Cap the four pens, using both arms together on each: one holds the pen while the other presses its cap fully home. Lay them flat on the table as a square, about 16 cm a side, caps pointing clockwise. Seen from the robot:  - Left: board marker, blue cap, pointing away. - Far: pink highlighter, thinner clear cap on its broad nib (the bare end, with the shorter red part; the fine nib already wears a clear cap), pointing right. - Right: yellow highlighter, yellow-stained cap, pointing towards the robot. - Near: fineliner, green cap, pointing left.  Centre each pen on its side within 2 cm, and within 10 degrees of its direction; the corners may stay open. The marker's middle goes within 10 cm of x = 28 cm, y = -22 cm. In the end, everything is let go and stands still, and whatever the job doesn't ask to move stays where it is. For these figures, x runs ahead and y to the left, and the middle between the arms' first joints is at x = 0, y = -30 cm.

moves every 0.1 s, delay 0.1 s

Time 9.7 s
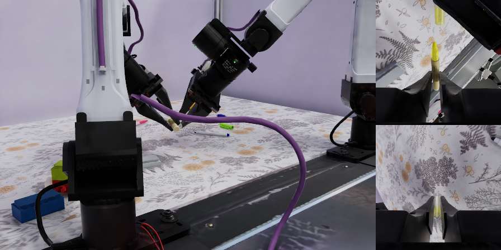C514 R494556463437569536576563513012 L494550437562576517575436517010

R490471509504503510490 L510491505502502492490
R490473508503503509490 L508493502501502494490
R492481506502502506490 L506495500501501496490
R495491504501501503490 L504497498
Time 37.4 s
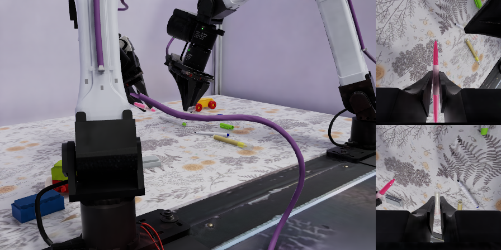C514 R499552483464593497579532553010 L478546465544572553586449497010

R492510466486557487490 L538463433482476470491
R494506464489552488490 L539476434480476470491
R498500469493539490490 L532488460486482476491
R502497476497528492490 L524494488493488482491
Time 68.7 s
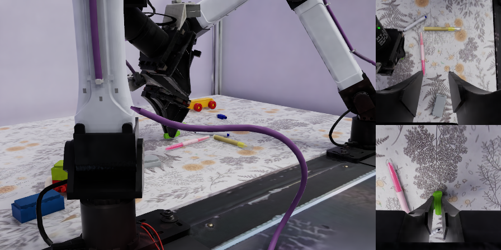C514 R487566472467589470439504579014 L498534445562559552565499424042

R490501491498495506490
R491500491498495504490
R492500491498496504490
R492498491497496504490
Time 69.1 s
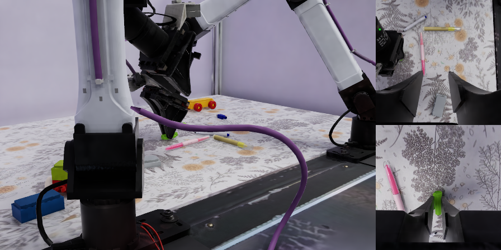C514 R486566472465589469437503578014 L498534445562559552565499424042

R492498491497496504490
R493498491497496503490
R494499492498497503490
R495499494499498502490
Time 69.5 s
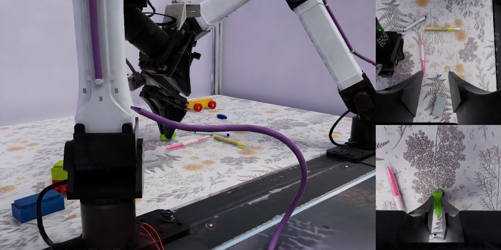C514 R485566471465588467436503577014 L498534445562559552565499424042

R496498497
R498499499
hold
hold
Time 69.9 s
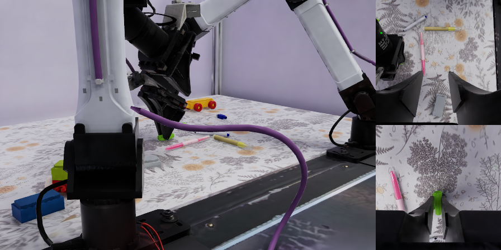C514 R484566470464587466435502576014 L498534445562559552565499424042

hold
R500499501500500500521
R500499501500500500521
R500499501500500500519
hold
R500485501
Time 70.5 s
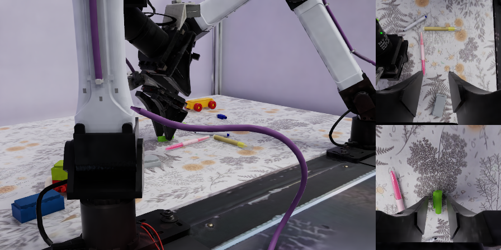C514 R484566470464587466435502576034 L498534445562559552565499424042

R500470501
R501457509501507498500
R501447516501513497500
R506459535502530494500 L495506506498499502500
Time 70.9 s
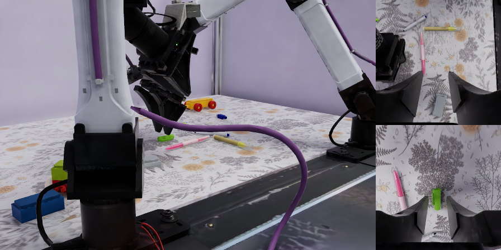C514 R483561470464587466435503576034 L498534445562559552565499424042

R512473552504546491500 L491513512496498505500
R517486568505559490505 L483523523493498508500
R516489577506567491505 L477528532491498512500
R512489578506569495506 L473528538491499514500
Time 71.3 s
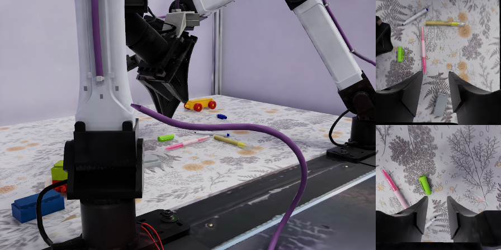C514 R485557481463591480466506594036 L496539448559565548566497425042

R506489578507570499500 L470528537491499515500
R504493578508571503500 L469528534491500515500
R505498578508572505500 L469529531490501515500
R505499571508565506500 L472525525491501513500
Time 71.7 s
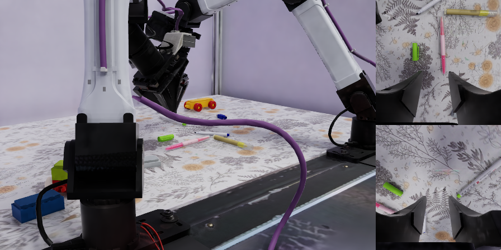C514 R488555498463593504518503598040 L490547458551575543567497425042

R503496565509558508500 L476521520492502512500
R501492553509545508500 L481514512493501509500
R500490543509536508500 L485509509495501507500
R499489532508525506500 L489504505497501504500
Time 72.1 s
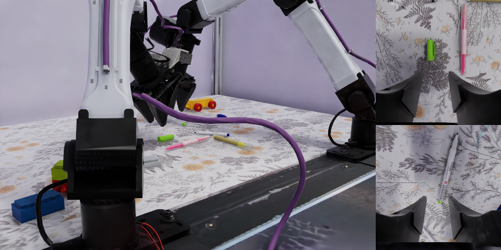C514 R490559512469592525565501576040 L484555465542583535566498425042

R499490526507517504500 L492502502498501502500
R499490522507511503500 L494500501
R499490520506509502500 L495499503
R500490519506508502500 L495498504
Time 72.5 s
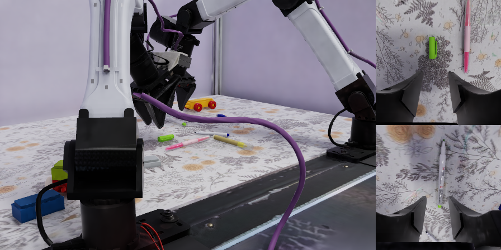C514 R489558516471590531576502565040 L482556466540586532565498424042

R501491519506507502500 L495498504
R502492516506506501500 L496499503
R502494512504504501500 L497500501
R500495506503502501500
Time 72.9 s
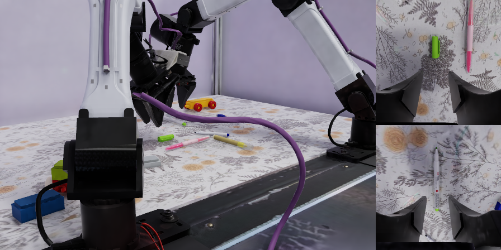C514 R489557519472589536579500561040 L481556467540586533565498424042

R499496502
R498497500
R499497498
R500498498
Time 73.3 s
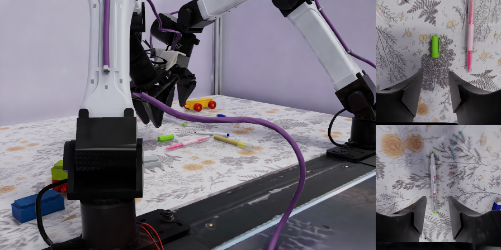C514 R489557521472588539580499560040 L481556467540586532565498424042

R500498498
R500498498
R500498498
R500498498
R500498498
R500498498
R500498498
R500498498
R500499498
R500499498
R500499498
R500499498
R497503502 L505505504
R493508505 L509510508
R486516511499498500492 L517518516501501501489
R478524517500497500492 L523526522502501501489
R481531515499497499493 L522525518502501500491
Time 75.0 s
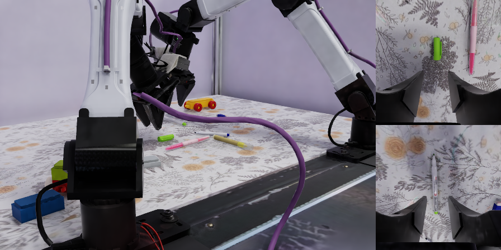C514 R487555522470587539580500560036 L482559468540586532565498424037

R491539510498498497500 L516521512
R500536504497499496500 L506512508
R500528505499500497500 L501509505
R501527504 L501511502
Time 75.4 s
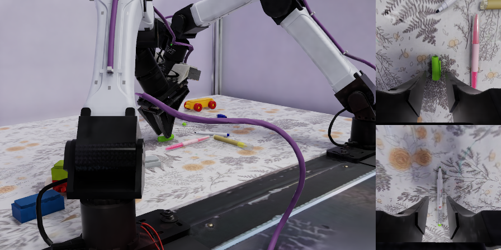C514 R483560524469587539579501562032 L487564472540586532563500422032

R502528504498500497500 L501513499
R503529503498500496500 L501514496
R505530502498500495500 L501513495
R506530502497500495500 L501512494497499500500
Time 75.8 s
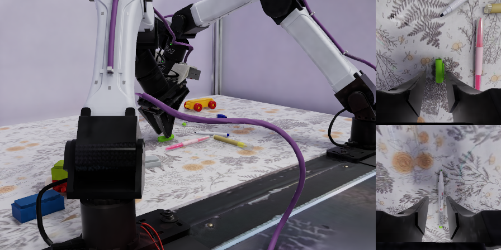C514 R482559525467586540579502562032 L487564474540585534563501422032

R506530501497500495500 L501511494497499500500
R506529501497500495500 L501511494497499500500
R506527501497500495500 L501510495
R505518500498500496500 L501507496
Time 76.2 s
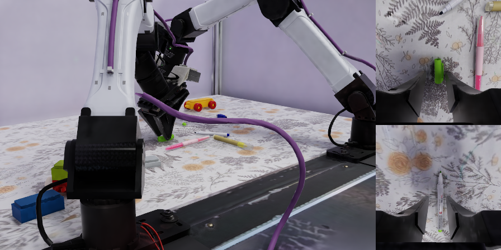C514 R483564525469587539579501562032 L487566473540586533563500423032

R503507500 L501502499
L501502499
L501502499
hold
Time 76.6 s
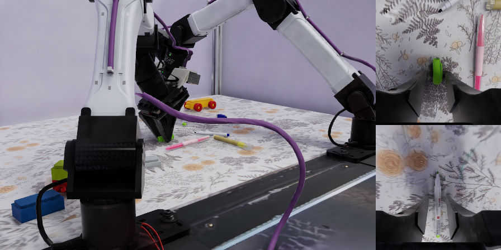C514 R484567525471588537579500562032 L487567473540586533564500423032

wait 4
R500500499500500500468 L500501499500500500468
R501500499500500500468 L500502499500500500468
R501500499500500500479 L499502499500500500478
R501500499500500500491 L499501498500500500487
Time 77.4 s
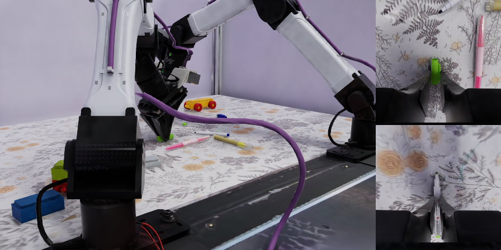C514 R483567525471588538579500562009 L487567473540585533564500423014

R501500499500500500491 L500501498500500500487
R501500499500500500491 L500501498500500500487
R501484499 L500485498
R501468499 L500469498
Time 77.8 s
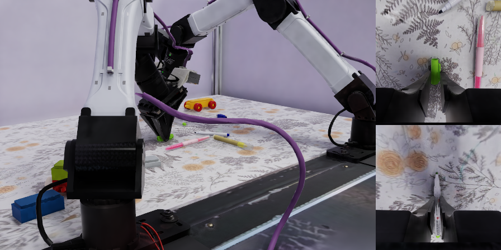C514 R483567525471588538579500562009 L487567473540585533564500423014

R502445495500497500491 L502447492498498498490
R502421493501493500491 L503425488497496495490
R504414481504479502491 L508424466492487484490
R510416467506466502491 L514430442487479473490
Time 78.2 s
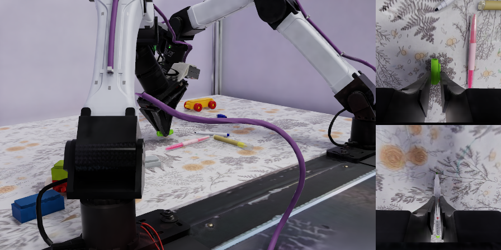C514 R485560525473589536577498564009 L487561471540587530566495425014

R518429452508454502491 L518447420480472464490
R518442445510447502491 L521464411476469458490
R513456441513442504491 L527478422474469456490
R506463442515439507491 L532485434475469455490
